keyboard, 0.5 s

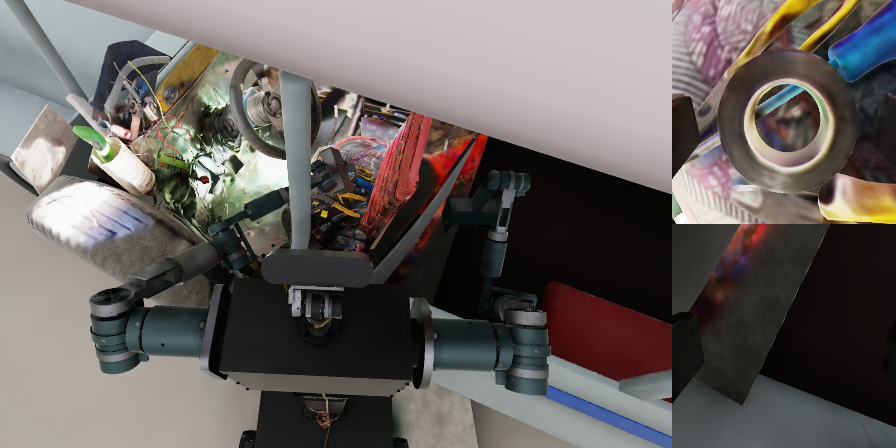R 398 1126 586, -2 100 3, 100 2 0, 80. L 51 1210 852, 37 80 47, 34 35 -87, 80. Camera 1263, 1 88 47, 100 -1 0

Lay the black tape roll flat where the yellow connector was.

L> d2 f4 w3 x27
